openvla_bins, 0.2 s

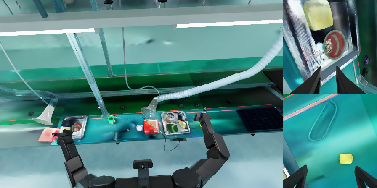R 548 250 1273, 14 36 92, 93 28 -25, 75. L -623 343 1195, -13 -1 99, 19 -98 2, 23. Camera 1228, -2 -63 -77

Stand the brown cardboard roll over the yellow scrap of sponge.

112 122 123 129 126 125 192 128 128 128 128 128 128 61
